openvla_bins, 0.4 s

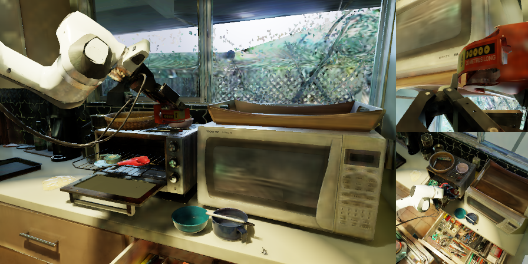R -64 -76 735, 67 50 55, -56 -14 82, 68. Camera 436, -1 -98 -19

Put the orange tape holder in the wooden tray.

164 115 125 130 129 125 80
